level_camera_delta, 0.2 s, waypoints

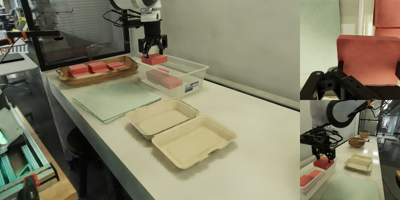R 8 256 932, 2 100 -2, 82 -1 58, 78. Camera 409, -2 45 89, 100 5 0

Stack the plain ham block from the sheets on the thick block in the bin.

R542502525502498503460
